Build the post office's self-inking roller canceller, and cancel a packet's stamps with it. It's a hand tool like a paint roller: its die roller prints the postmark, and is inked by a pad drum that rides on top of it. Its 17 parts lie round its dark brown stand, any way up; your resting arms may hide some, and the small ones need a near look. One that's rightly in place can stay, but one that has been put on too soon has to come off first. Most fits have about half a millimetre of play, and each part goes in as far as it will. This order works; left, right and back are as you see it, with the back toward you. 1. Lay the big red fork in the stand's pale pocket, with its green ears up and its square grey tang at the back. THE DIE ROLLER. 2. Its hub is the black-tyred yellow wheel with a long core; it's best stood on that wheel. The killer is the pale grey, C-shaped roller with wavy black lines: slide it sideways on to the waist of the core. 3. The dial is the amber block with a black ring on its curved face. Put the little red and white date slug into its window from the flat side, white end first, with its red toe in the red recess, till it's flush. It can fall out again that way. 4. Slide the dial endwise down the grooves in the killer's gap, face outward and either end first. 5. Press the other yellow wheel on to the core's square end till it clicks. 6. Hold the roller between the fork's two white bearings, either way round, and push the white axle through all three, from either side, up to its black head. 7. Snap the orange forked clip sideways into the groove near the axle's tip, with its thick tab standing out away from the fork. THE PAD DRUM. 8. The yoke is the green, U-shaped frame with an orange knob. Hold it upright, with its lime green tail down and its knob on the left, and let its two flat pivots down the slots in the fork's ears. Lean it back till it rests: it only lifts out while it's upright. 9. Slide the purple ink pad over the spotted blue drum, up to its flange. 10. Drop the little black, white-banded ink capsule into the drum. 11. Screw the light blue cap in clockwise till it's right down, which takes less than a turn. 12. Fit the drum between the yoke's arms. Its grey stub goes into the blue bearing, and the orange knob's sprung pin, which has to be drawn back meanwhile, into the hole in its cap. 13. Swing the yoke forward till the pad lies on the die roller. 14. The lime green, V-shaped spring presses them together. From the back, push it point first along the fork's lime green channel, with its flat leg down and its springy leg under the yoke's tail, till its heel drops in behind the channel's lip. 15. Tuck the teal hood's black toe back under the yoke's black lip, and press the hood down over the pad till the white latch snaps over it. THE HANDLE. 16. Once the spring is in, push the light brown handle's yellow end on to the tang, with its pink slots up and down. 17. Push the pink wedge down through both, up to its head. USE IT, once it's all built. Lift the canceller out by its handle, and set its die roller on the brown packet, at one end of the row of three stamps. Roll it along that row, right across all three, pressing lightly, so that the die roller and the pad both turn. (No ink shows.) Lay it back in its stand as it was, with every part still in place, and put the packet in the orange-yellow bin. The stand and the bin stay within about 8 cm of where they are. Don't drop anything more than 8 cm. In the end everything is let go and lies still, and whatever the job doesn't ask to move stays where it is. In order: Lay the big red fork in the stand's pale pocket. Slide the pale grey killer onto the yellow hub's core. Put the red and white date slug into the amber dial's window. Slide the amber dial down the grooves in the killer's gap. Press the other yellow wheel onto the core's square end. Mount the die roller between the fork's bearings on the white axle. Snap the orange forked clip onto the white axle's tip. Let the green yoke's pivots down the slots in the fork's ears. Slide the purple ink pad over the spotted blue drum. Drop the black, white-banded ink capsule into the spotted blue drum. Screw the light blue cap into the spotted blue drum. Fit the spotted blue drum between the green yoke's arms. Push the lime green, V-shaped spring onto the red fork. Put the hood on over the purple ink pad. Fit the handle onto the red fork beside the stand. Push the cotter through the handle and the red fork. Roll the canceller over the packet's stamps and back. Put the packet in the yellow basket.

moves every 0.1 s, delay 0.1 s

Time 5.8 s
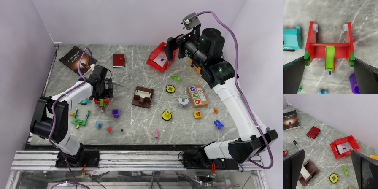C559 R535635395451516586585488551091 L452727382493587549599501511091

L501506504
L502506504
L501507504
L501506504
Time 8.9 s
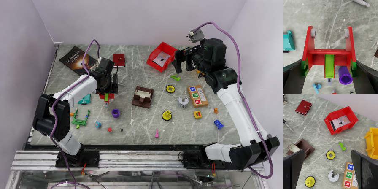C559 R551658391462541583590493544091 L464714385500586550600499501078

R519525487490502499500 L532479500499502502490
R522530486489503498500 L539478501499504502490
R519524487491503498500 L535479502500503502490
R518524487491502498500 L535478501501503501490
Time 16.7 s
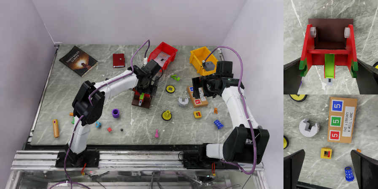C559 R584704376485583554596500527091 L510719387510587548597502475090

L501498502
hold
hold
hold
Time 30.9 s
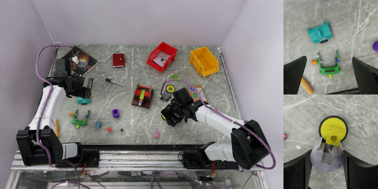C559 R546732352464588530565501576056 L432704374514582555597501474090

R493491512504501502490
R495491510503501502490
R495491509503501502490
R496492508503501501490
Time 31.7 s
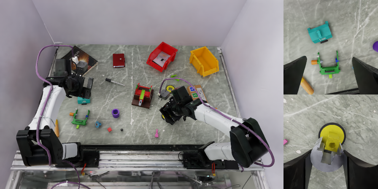C559 R544730354462587533565500576056 L432704374514582555597501474090

hold
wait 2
R501503501
R500506501
R499509502
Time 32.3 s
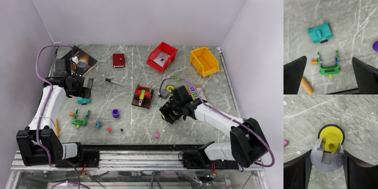C559 R544730355462586533565499576056 L432704374514582555597501474090

R500509501
R500507499
R501506498
R502505497
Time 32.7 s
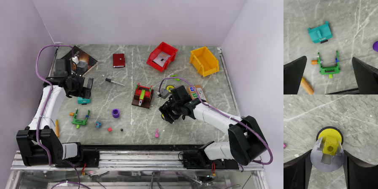C559 R543731356462586534565498576056 L432704374514582555597501474090

R502505497
R502506496
R502506496
R502506496
R503505496
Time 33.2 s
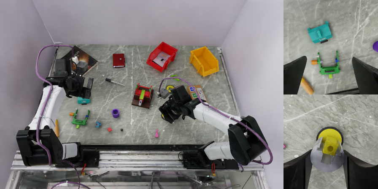C559 R543732356462586534565498576056 L432704374514582555597501474090

R502503497
R501501498
hold
hold
R501500499500500500519
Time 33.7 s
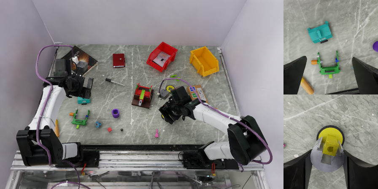C559 R544732356463587533565499576056 L432704374514582555597501474090

R501500499500500500519
R501500499500500500519
hold
hold
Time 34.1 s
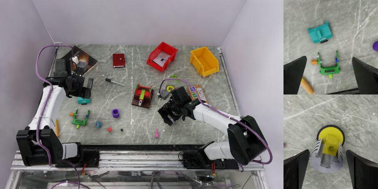C559 R544733355463587533565499576074 L432704374514582555597501474090

hold
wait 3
R501498499502508503500
R503497498504515505500
R504495497507522508500
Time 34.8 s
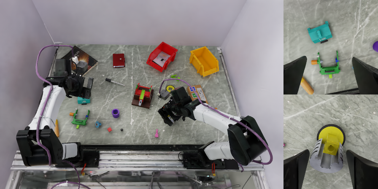C559 R545733354463586535569500573074 L432704374514582555597501474090

R503493499508525510500
R500493503507520508500
R499495507505514505500
R497496508503508503500
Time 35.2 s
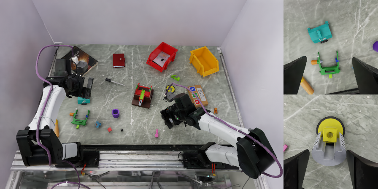C559 R546732352465581547581501559074 L432704374514582555597501474090

R498499506502504501500
R498500504
R498500503
R499500502
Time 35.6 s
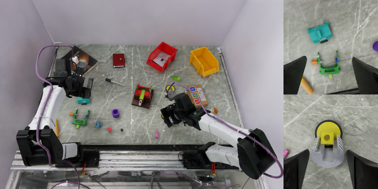C559 R545731354466580549583501556074 L432704374514582555597501474090

hold
hold
R500501500499500500460
R500500500500500500460
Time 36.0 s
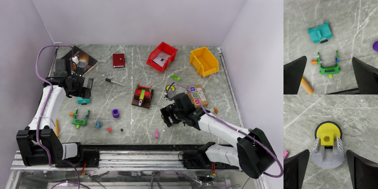C559 R545731354466580550583501556064 L432704374514582555597501474090

R500500500500500500460
R499499500500499500460
R499499500500499500460
R499499500500499500460
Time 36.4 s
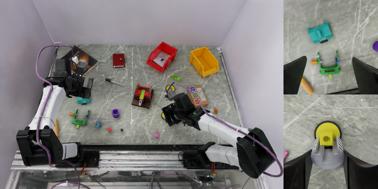C559 R545732354466580550583501555056 L432704374514582555597501474090

R499498501495500497490
R499497501490501493490
R498498502484501489490
R499499501480501486490
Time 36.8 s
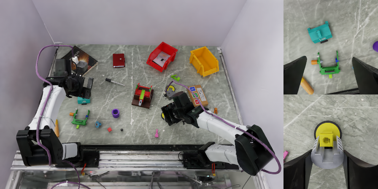C559 R545732355470585544583501555056 L432704374514582555597501474090

R500500499478502485490
R502500497477502484490
R503499494483502488490
R505498493489501492490
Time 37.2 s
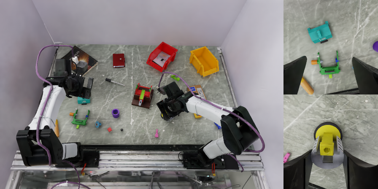C559 R543732357483595525584501554056 L432704374514582555597501474090

R505498492495501496490
R505497492496501497490
R505497493496501498490
R505497493496501498490
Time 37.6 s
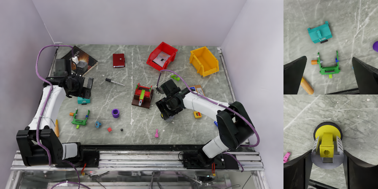C559 R544732356485596523584500554056 L432704374514582555597501474090

R503497495497500498490
R501497497
R499498500
R499499502
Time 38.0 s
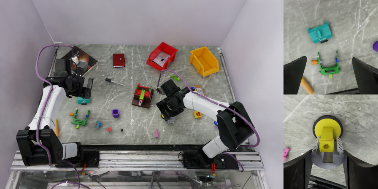C559 R545732354487597520584500554056 L432704374514582555597501474090

R499500502
R499500502
R499500502
R499500502
R499500502
R499500502
R499500502
R499500502
R497501504501502501490
R496502506502503501490
R496502506501504501490
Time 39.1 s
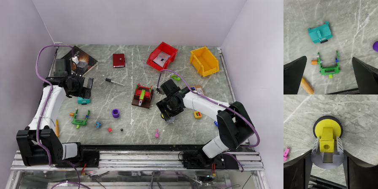C559 R544732355486597521585501553056 L432704374514582555597501474090

R495502507501504500490
R495501508501504500490
R496501507502503500490
R497501505
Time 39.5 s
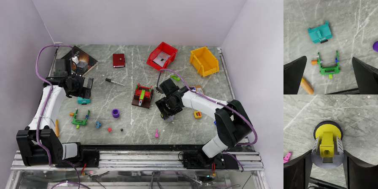C559 R543732357486597521586501551056 L432704374514582555597501474090

R499501503
hold
hold
hold
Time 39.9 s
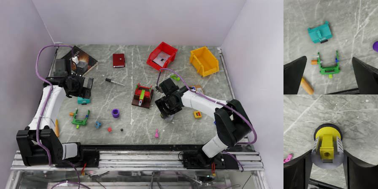C559 R543732357486596523586501551056 L432704374514582555597501474090

hold
hold
hold
hold
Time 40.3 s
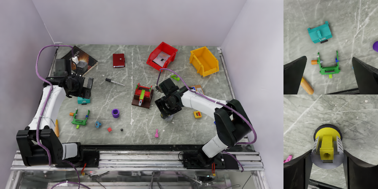C559 R543732358487596523586500550056 L432704374514582555597501474090

R501501499499500500519
R501501499499500500519
R501500499499500500519
R500500499
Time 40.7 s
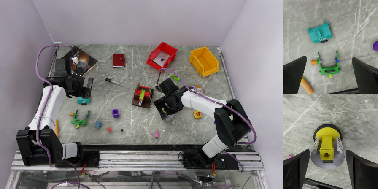C559 R543732358487596523587500550074 L432704374514582555597501474090

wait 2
R501490499
R501481498
R501472498
R502466497
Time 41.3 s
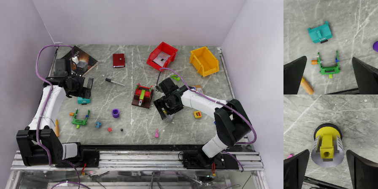C559 R542730358487597522587500550074 L432704374514582555597501474090

R503466495500497500500
R504467493500495500500
R504476492500487499500
R504484492499479497500
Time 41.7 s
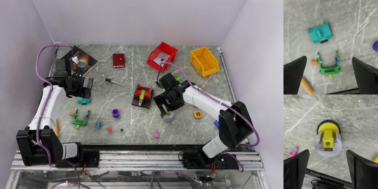C559 R542722358487596523586500551074 L432704374514582555597501474090

R503490492499473497500
R501492493499470497500
R498493494499468498500
R498494494499467498500
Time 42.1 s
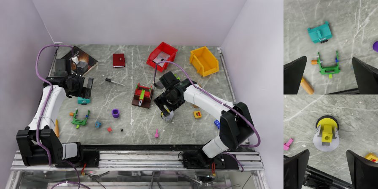C559 R544720358486597519573497568074 L432704374514582555597501474090

R497495494499466498500
R497497494498466497500
R497498494498466497500
R497499494498466497500
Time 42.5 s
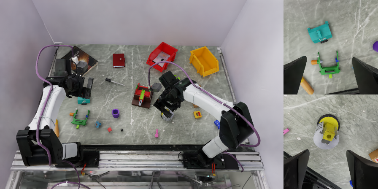C559 R543720357484598515551495586074 L432704374514582555597501474090

R497498493498466498500
R497498493498466498500
R497498494497466498500
R497498494497467497500
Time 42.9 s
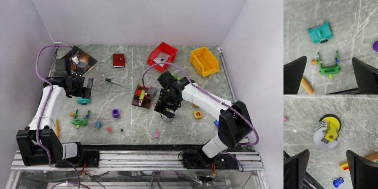C559 R543719357484598511526494596074 L432704374514582555597501474090

R497499493497467497500
R497499492497466497500
R498499491497466498500
R498498492496466498500
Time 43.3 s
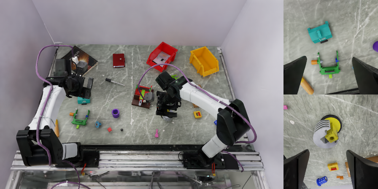C559 R543720357486599506498494600074 L432704374514582555597501474090

R498499492496467498500
R497499492496467498500
R497500491496467498500
R498500490496466497500
